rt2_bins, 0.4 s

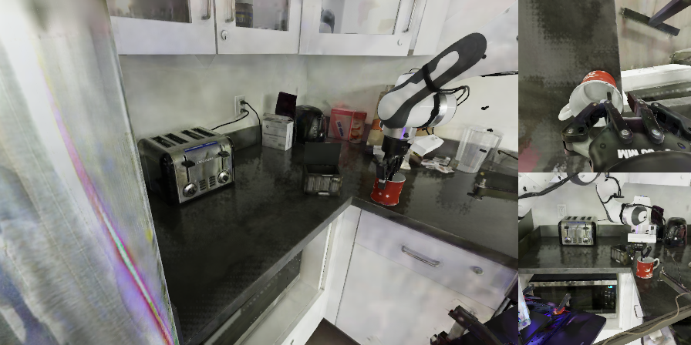R 592 -312 77, 0 0 -100, -27 96 0, 36. Camera 82 364 478, 82 -35 -45, -39 -92 1

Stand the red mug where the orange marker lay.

0 127 128 128 128 128 128 254
